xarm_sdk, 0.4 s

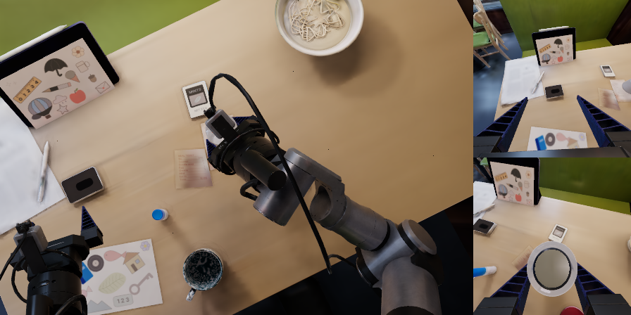R 470 -142 149, 65 23 -73, 33 -94 0, 66. L 436 227 207, 80 -10 -60, -13 -99 0, 103. Camera 292 -98 1172, 11 -5 -99, -42 -91 0
right.set_servo_cartesian([470.0, -141.9, 148.8, 179.7, -43.1, 19.7])
right.set_gripper_position(545)
left.set_servo_cartesian([436.1, 226.6, 207.3, -179.8, -53.4, -7.6])
left.set_gripper_position(850)

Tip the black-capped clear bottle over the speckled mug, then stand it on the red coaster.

right.set_servo_cartesian([418.6, -100.9, 216.3, 184.6, -42.7, 17.0])
right.set_gripper_position(369)
